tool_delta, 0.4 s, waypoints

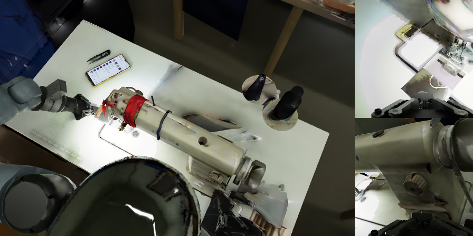R 122 966 163, -23 48 85, 91 41 1, 0. L -272 1079 497, 61 78 15, 23 0 -97, 0. Camera 1089, 0 91 40, 100 0 0

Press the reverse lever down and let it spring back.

R500493545500500500500 L497499500500499500500
